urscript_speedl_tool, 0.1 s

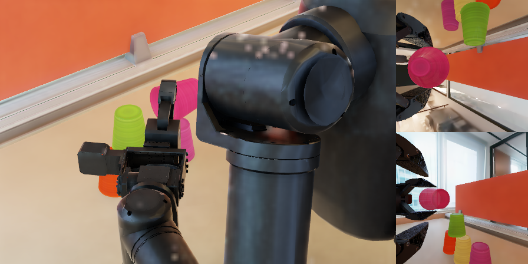R 45 650 1045, -100 0 7, 0 100 0, 92. L -47 649 1032, 7 0 100, 1 -100 0, 73. Camera 878, 0 57 82, 100 0 0

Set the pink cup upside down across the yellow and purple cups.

speedl(in_tool([0.007, 0.002, 0.080, -0.02, -0.01, -0.02]), a=5) # right
rq_move(1) # right
speedl(in_tool([0.000, 0.000, 0.000, 0.00, 0.00, 0.00]), a=5) # left
rq_move(168) # left
